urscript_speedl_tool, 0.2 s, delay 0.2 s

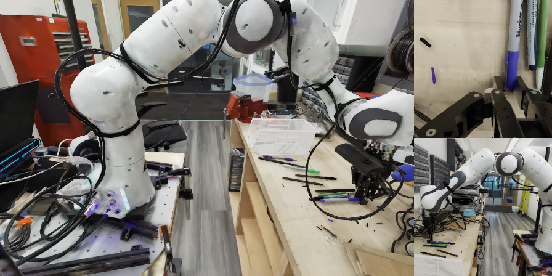R 509 456 488, 1 100 0, -6 0 100, 20. Camera 469, 1 45 89, 100 -2 0

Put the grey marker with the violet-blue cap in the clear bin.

speedl(in_tool([0.037, -0.001, 0.000, 0.00, 0.00, 0.00]), a=5)
rq_move(198)
